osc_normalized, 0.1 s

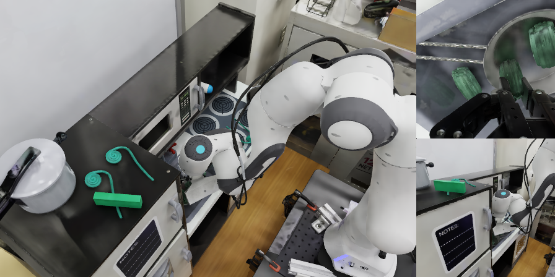R 562 84 -24, 25 -15 -96, 50 86 -1, 18. Camera 215 506 964, 31 -50 -81, -85 -53 0

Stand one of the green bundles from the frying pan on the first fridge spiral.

[0.000, 0.000, 0.051, 0.000, 0.000, 0.000, 1.00]
